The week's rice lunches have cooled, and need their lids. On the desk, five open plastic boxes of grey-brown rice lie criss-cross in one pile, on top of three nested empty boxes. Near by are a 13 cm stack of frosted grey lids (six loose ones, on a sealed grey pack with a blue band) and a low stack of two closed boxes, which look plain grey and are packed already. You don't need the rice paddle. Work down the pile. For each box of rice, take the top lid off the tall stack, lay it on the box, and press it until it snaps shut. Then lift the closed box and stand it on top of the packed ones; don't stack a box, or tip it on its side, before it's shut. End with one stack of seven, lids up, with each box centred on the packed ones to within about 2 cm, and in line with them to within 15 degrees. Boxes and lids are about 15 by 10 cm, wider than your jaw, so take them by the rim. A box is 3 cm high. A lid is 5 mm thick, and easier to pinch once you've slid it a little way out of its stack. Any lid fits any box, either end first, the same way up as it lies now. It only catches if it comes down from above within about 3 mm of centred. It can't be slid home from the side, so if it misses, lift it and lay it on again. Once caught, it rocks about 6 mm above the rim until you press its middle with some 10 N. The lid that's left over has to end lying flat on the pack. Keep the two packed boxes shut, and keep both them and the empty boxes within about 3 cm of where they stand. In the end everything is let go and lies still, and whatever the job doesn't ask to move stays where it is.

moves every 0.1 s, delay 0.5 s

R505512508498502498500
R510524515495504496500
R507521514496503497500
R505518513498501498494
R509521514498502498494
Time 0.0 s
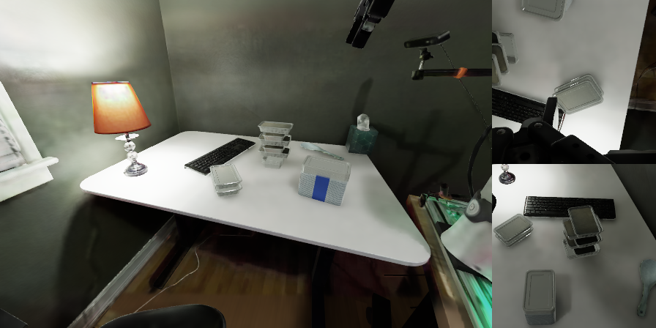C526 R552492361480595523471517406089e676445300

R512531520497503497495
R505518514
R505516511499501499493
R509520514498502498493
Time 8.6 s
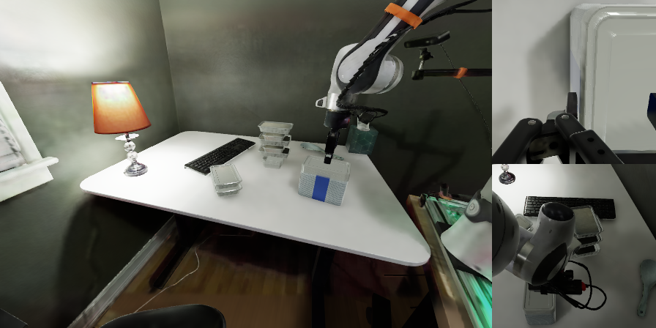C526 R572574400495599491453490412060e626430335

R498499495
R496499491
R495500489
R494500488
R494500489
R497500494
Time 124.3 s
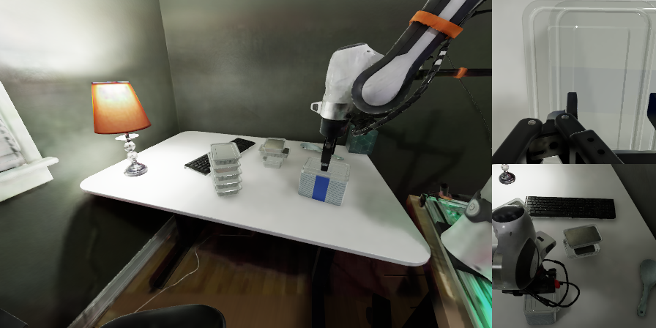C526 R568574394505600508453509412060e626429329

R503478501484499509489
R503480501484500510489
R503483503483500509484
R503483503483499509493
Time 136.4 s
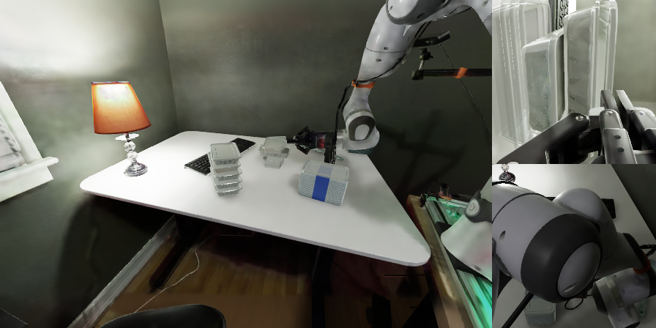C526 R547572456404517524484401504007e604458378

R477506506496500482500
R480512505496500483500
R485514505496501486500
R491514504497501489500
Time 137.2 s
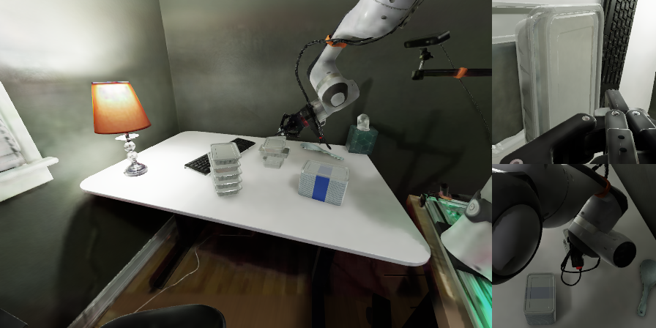C526 R531570459424563519439422515000e597449363

R498505501
R499505500
R500507500
R500508500
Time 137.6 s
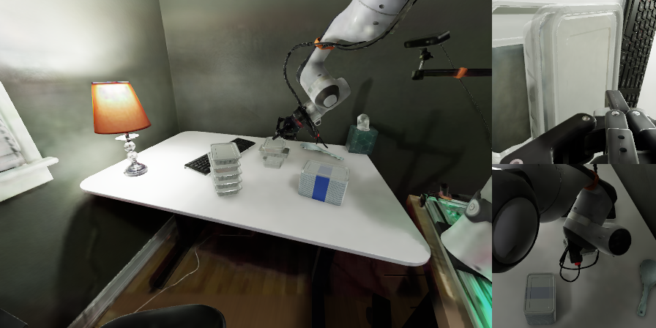C526 R530574459428567518435426516000e594451364

R500506500
R499503500
R500503500
R500503500
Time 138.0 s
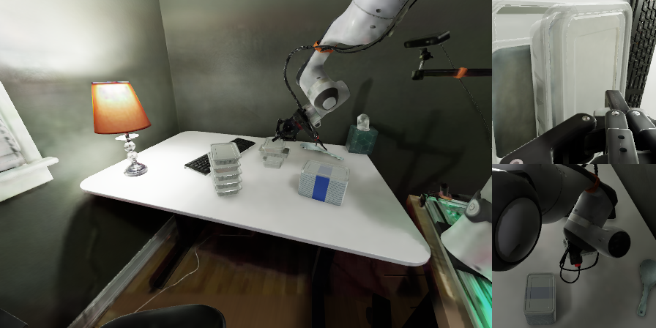C526 R530576459428566518435425516000e593452364

R500503500
R500503500
R500502500
R500502500
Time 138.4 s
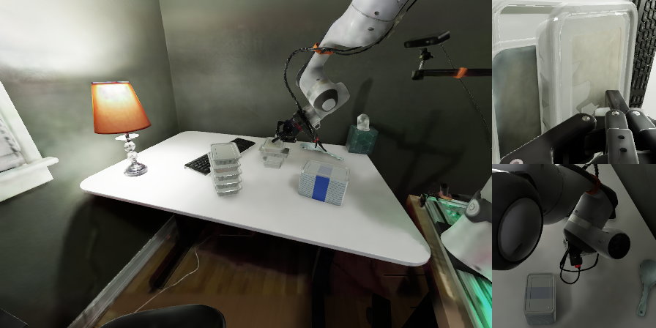C526 R530577459427566518436425516000e593453365

R501504500
R501506500
R501506499
R501505499
R501505499
R501505499
R501505499
R501505499
R501505499
R501505499
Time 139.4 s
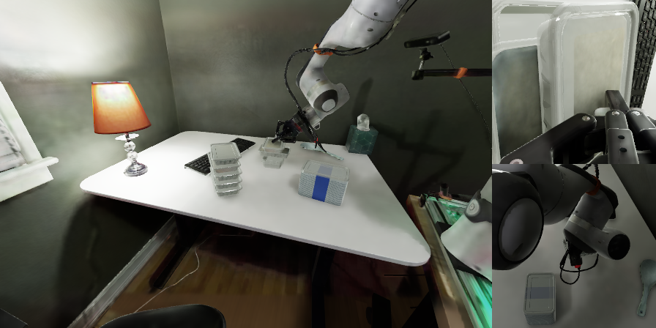C526 R530577460427566518436425516000e594453366

R507494499501497505500
R513483499502495511500
R525480499502493517500
R530481500502493518500
R529491499501493518514
R528497500501493517508
R524504500501492517506
R522507501501492517500
R509515501501494514507
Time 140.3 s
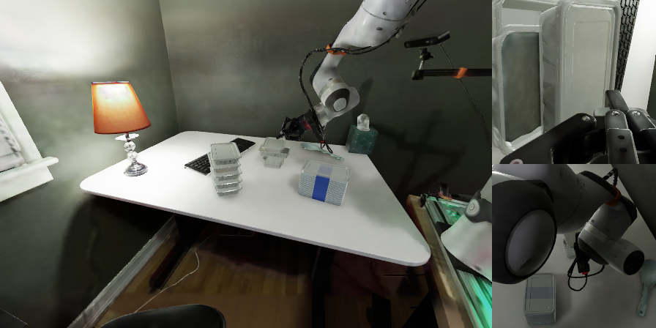C526 R538571460414550513451413509000e600453370

R499517501500496511507
R492514501500496508506
R495509502500497506500
R497504503
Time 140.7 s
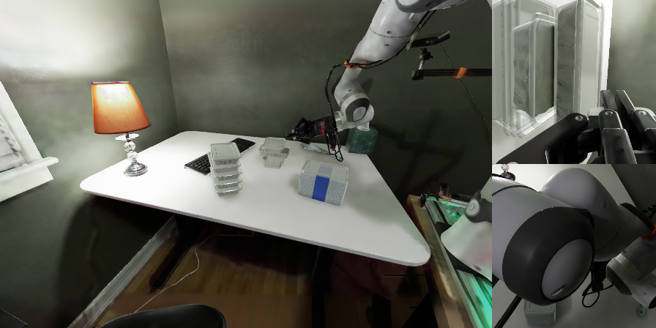C526 R548571459404526503474404504008e606460380

R495500501
R490498500
R491500501
R493500501
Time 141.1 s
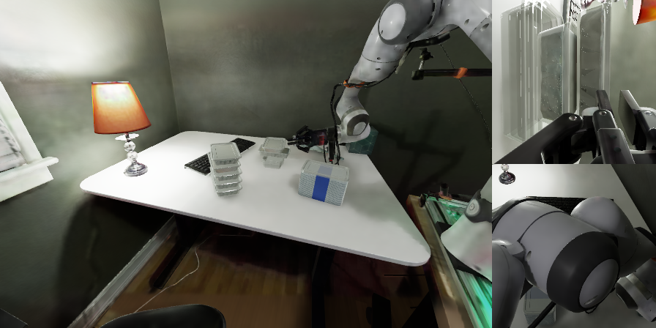C526 R547578459401514498486401504015e607471389

R493501502
R495500501
R497500501
hold
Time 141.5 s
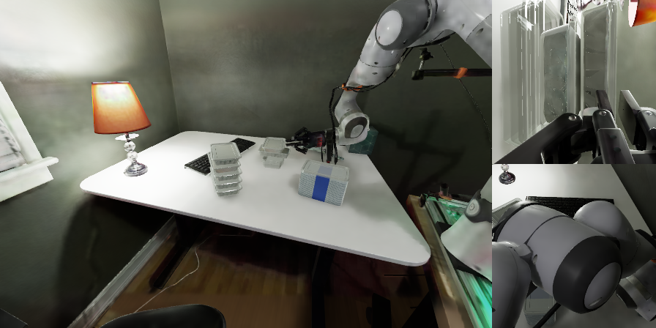C526 R545578459401513498487401504015e607473390

hold
hold
hold
hold
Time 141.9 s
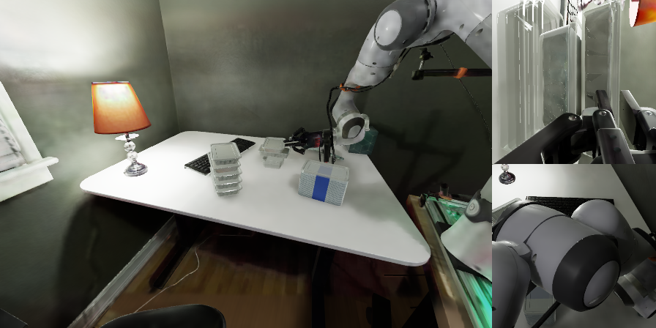C526 R543579459401513498487401504015e606473390

hold
hold
R500500500500500500485
R500500500500500500485
R500500500500500500487
R500500500500500499495
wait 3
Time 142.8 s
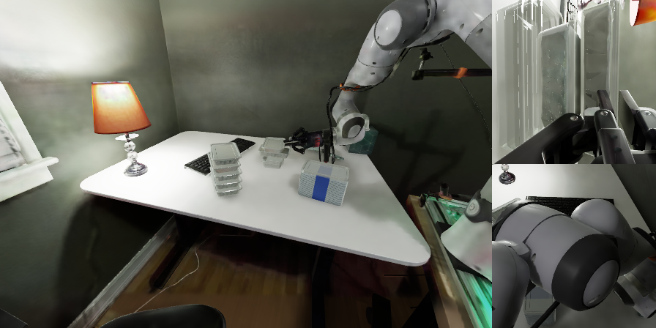C526 R543578459401513498487401504005e606473389

hold
R500491500
R499483500
R493469495501497501497
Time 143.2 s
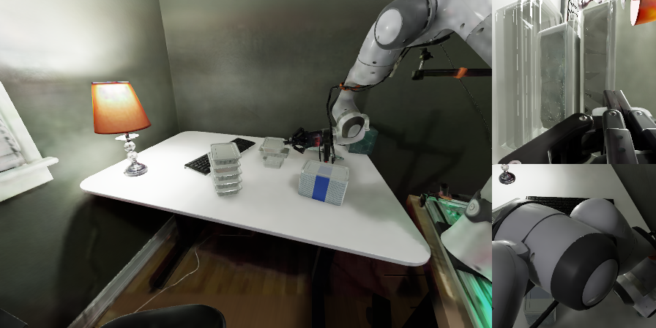C526 R543578459401514498486401504003e606472389

R488461490500494501497
R477461479500491500497
R470463474500490500497
R468472473500492500497
R473480478500494500497
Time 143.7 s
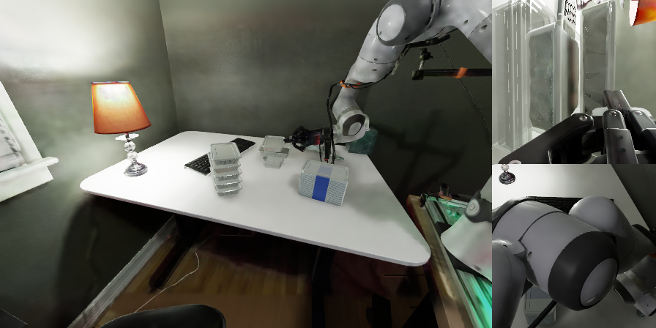C526 R542573459401514497486401503003e606468387

R478484480500495501497
R485487486500497501497
R482488486500497501497
R479488482500496501497
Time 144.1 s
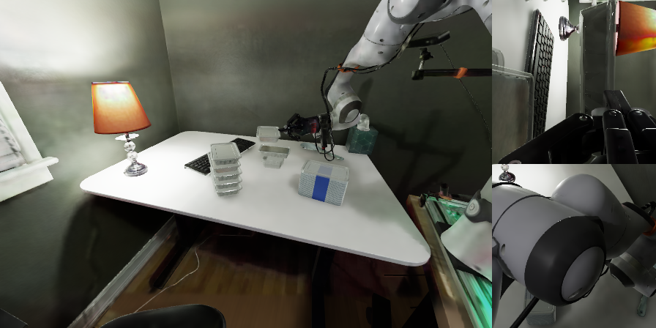C526 R531559449402514483485401501003e605461381

R472485477499494501497
R481489485499496500497
R483490487500497500497
R481490483500496501497
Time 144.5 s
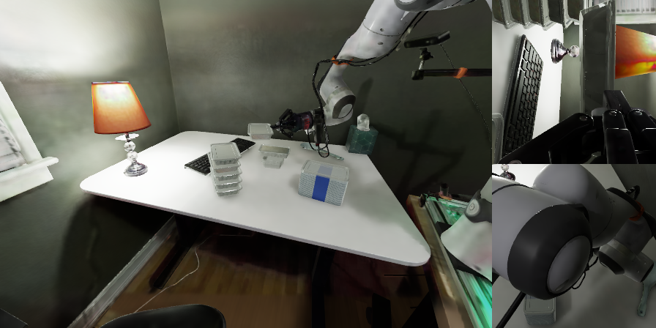C526 R523555443403515478485401500003e603457376

R472488476500494501497
R479491484500496500497
R482493487500496500497
R480492484500495501497
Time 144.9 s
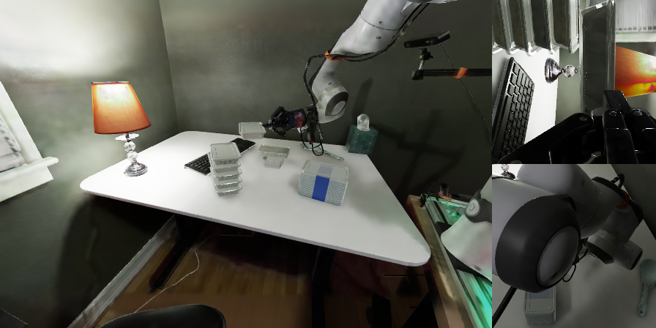C526 R515551435405514472485401499003e601455373

R471491476500494501497
R479494485500496501497
R482496487500496501497
R480496485499494501497
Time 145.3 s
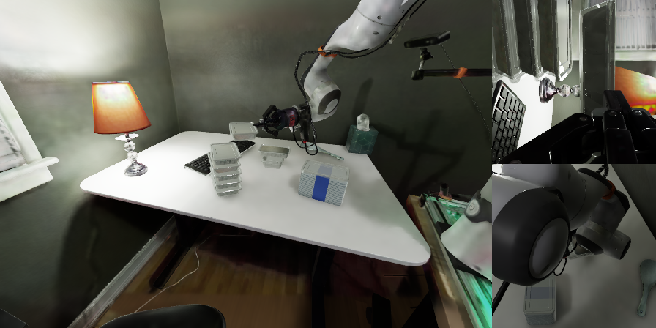C526 R506549427407515466485401498003e598454371

R473497479499493501497
R475503483500493500497
R484507490500493501497
R490507494500494501497
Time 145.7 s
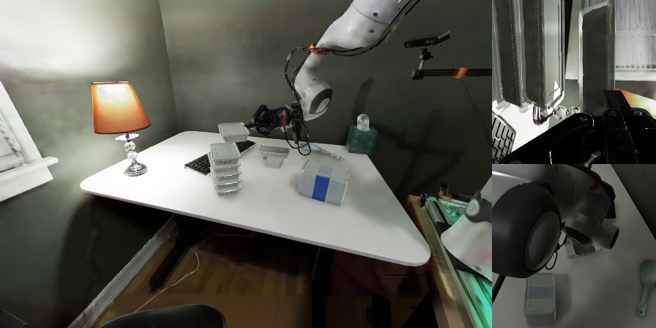C526 R497548419410514459486401497003e595455369

R494507497499497501497
R498507500
R500507501
R500506502
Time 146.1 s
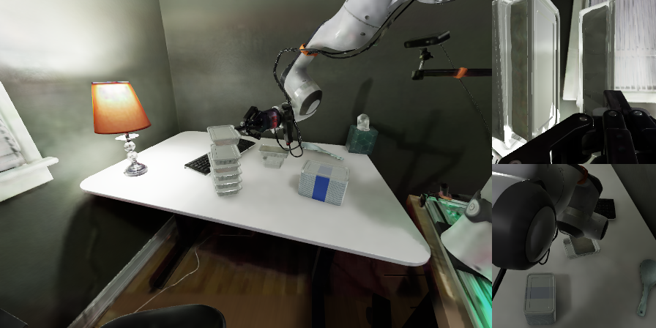C526 R488550411415515450486401495003e592457370

R500503502
R500502502
hold
R500502502
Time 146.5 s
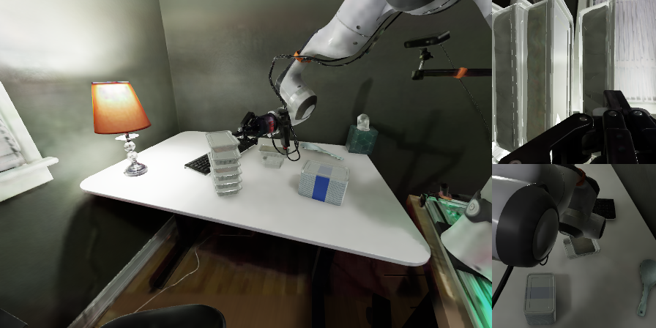C526 R487554410416515447485401496003e590461372

R502504502
R502504502
R501502502
hold
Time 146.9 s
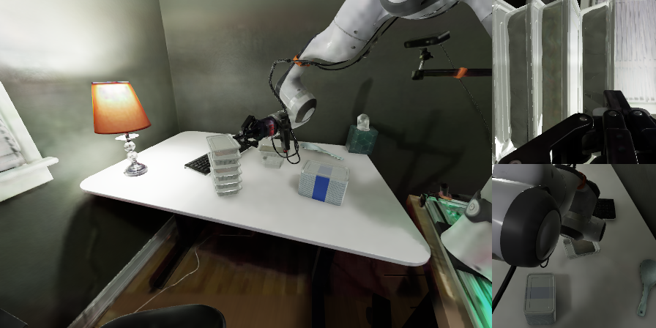C526 R487556410416514447486401496003e589463373

hold
hold
hold
R500501501500500500514
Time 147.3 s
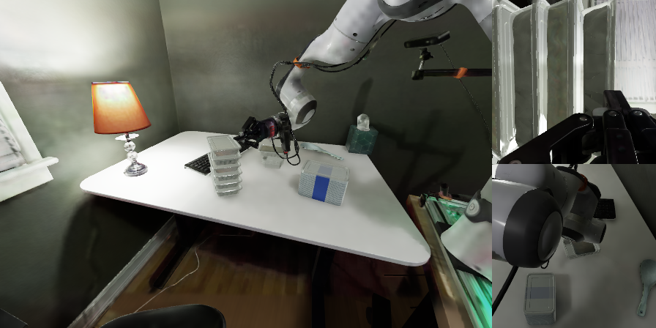C526 R488557411416514447487401496003e589463373

R500501501500500500511
R500501501500500500510
hold
hold
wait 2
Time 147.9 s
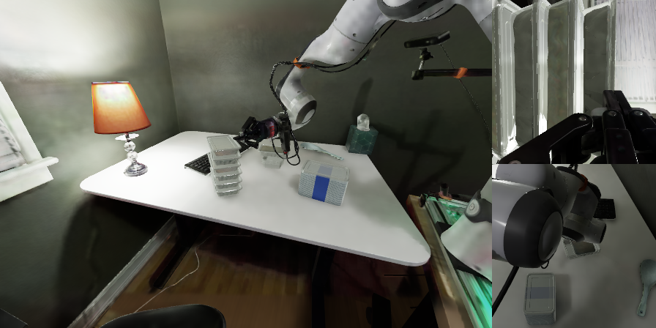C526 R488558411416514447486401496013e589463373

hold
hold
hold
hold
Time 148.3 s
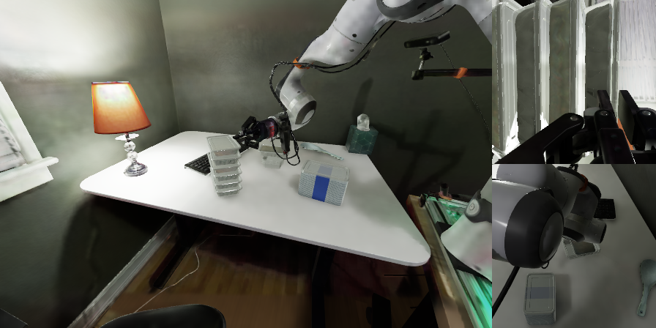C526 R488557411416514447487401496014e590463374

hold
R508498504
R515497509
R522491508504497494500
R523488502508494489500
R525487496511493485500
R530494493511493485500
R536503493510493487513
R536502493510494488513
R524502495507496492511
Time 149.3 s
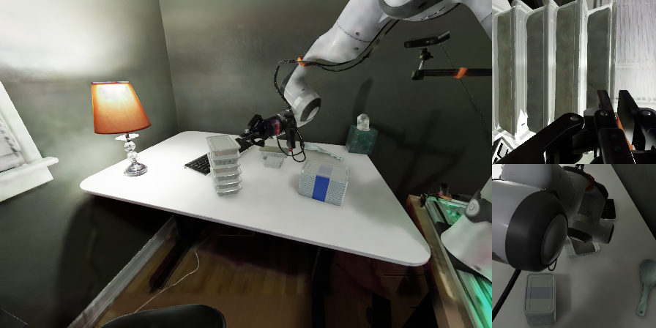C526 R496555414420523444480403490014e592460372

R524502493507496492512
R530506494508495491510
R529504494508496492509
R527501493508497493510
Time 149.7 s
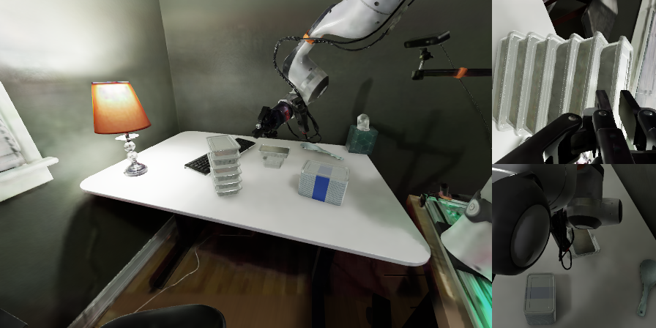C526 R510554412432546442464411472024e596451365

R531507493509495491510
R529506493509495492508
R528504493509496493500
R532507493510496492500
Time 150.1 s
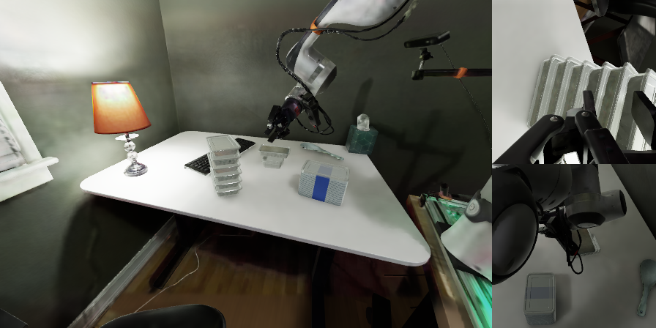C526 R521555410442559443456419461037e600445359

R530508492509496492500
R528506493509496493514
R531509494510495492514
R528509493509496493512
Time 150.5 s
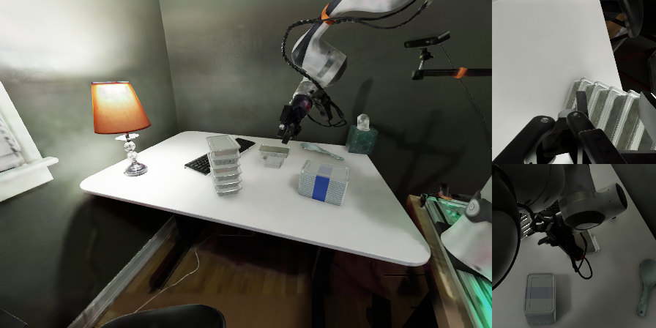C526 R533557408453571448451430448047e605440353

R527508492509496493500
R530510494511495492500
R527510494510496493500
R525509493510496494500
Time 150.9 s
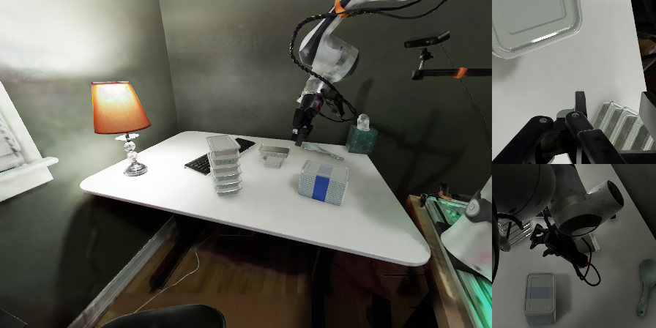C526 R546561405466583455448444436057e611435347

R527512494512495493500
R522511495510496494500
R516510494509497495500
R514510499509496495500
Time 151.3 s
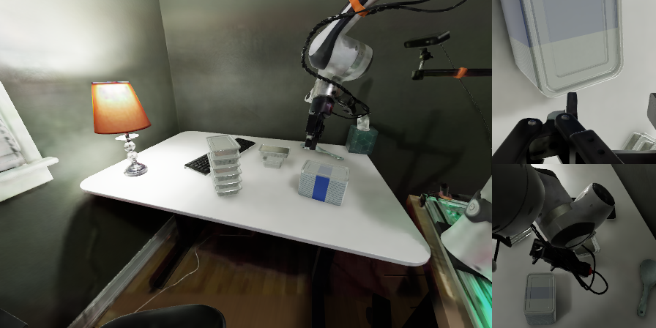C526 R558565403477591465447458426060e618432342

R515513498510496495500
R508507496506498497500
R504506499505499498500
R501507501504499498500
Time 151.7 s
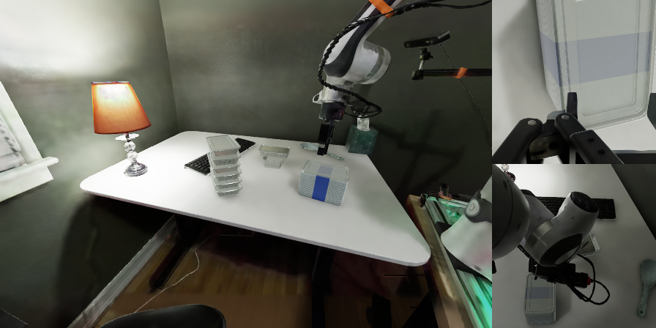C526 R566569401486596476450473418060e623430337

R502511500504499499500
R501509500503499499500
R500507501503499499500
R500507500
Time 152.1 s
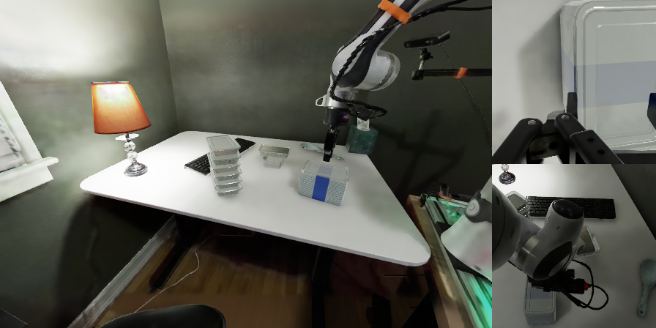C526 R571573400493599486452484414060e624430335

R500508500
R499506501
R498502501
R498500500
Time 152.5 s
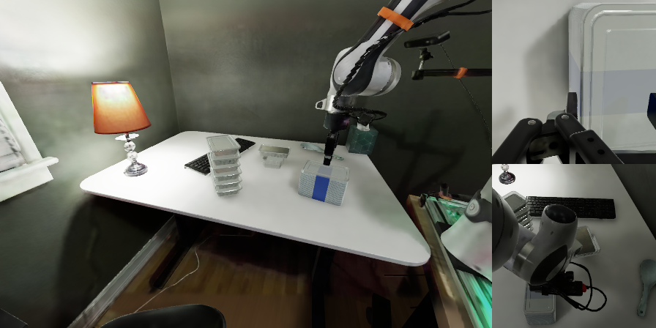C526 R571576400495599490453489412060e623430336

R498499500
R498499500
hold
hold
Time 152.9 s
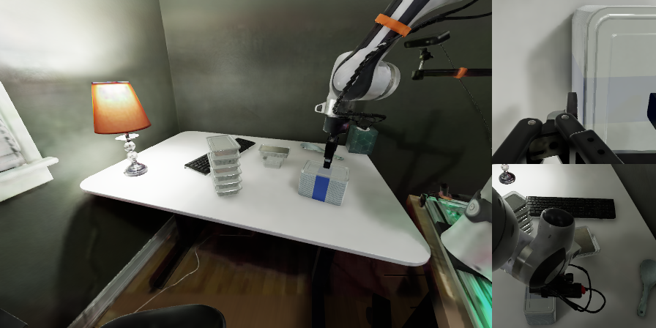C526 R572579400496599490453490412060e621430337

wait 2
R498500497
R496499494
R494499491
R494500490
R495501490
R495501489
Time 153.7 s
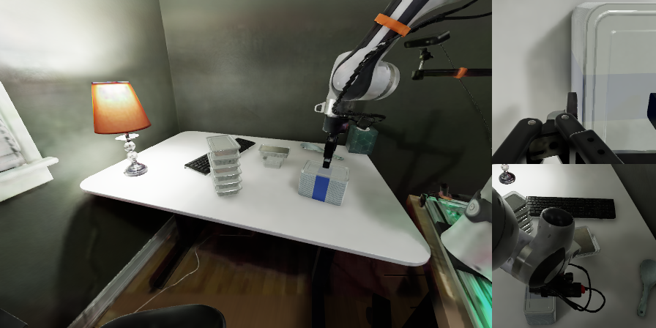C526 R571578400495599491453489412060e621430337

R498499494
R500499498
R502496502
R502493502
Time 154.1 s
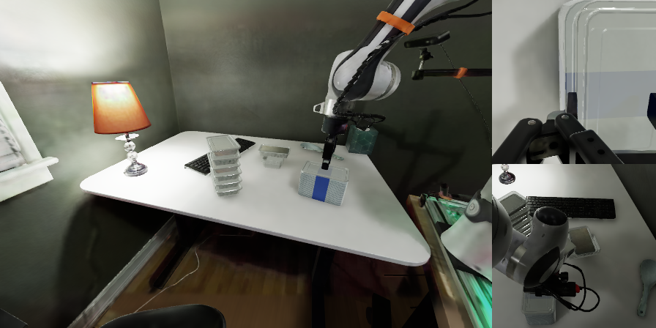C526 R569578396495599490453489412060e622430336

R502481501505500497500
R502472500510500494500
R501470494515500491500
R502474492516500490500
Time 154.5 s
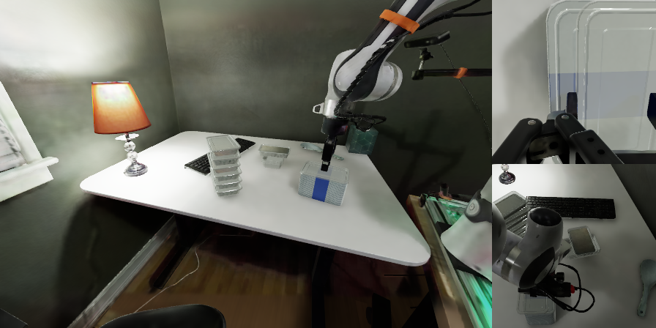C526 R568578395495599491453489412060e624430334

R500481493517501490500
R499483492516501491500
R499486491516500491489
R499487491516501491489
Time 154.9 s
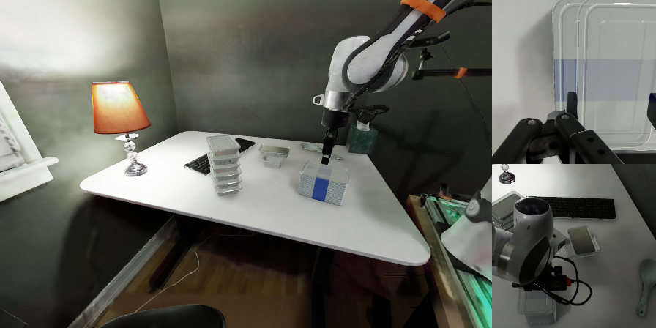C526 R567568394501600503454503411060e630429328

R499489492517501491484
R498490492517500491493
R497491492517500491486
R497492492517501491492
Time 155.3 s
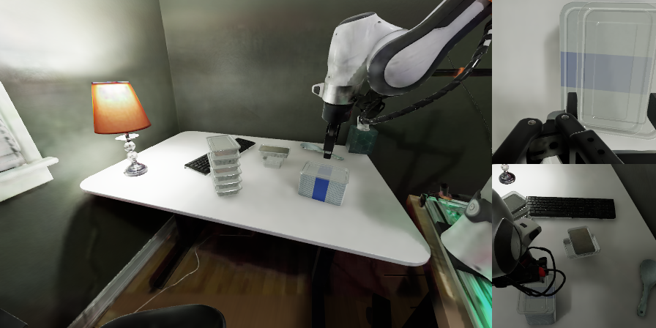C526 R566560390513596525456529415059e635429318

R497496495510501495493
R497498496509501495492
R498496498510500495492
R497497495511500494493
